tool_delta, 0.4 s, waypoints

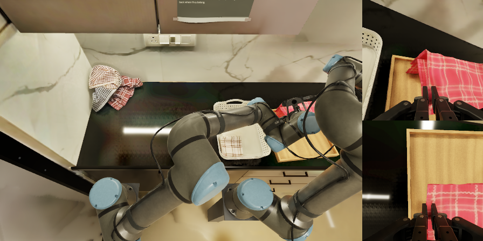R 765 825 540, -8 99 -7, -99 -9 -11, 9. L 540 820 504, 31 75 58, 90 -42 7, 9. Camera 996, 1 86 50, 100 -1 0

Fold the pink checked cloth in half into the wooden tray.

R516500523500503500491 L474490509507496502491
